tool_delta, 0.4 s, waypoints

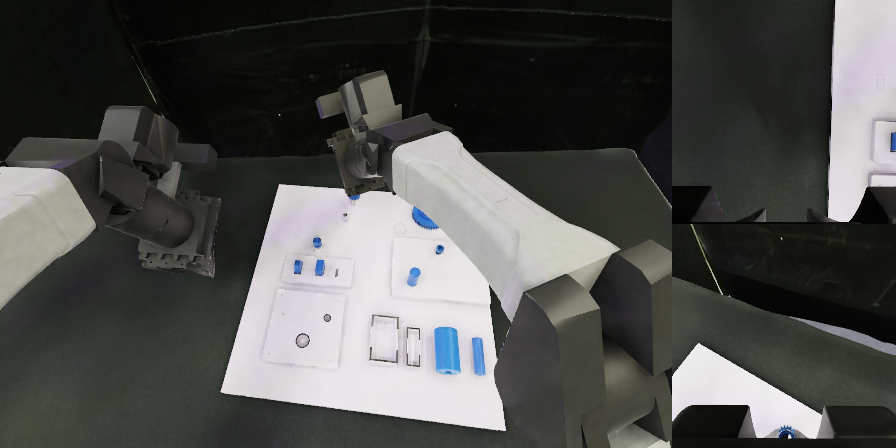R 15 474 403, -25 73 63, 93 0 37, 12. L -219 447 227, 3 95 31, 100 0 -9, 35. Camera 533, -3 82 56, 100 4 0

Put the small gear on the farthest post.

R492500504499498502488 L500500500500500500499
